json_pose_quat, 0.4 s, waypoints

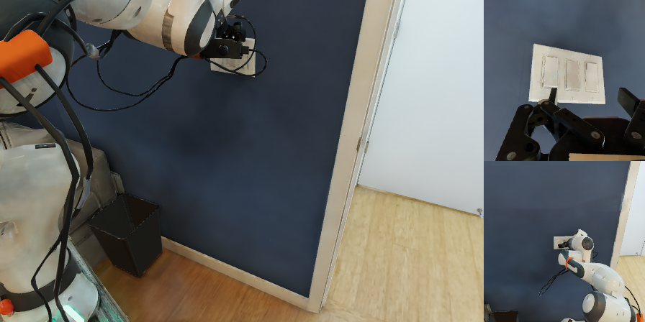R 620 128 446, 65 49 -58, -60 80 0, 88. Camera 21 -540 636, 59 58 -55, 70 -72 -1
{"arm": {"position": [0.620, 0.128, 0.446], "rotation": [0.437, -0.281, 0.842, 0.144], "gripper": 0.088}}

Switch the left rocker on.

{"arm": {"position": [0.618, 0.128, 0.446], "rotation": [0.436, -0.285, 0.841, 0.148]}}
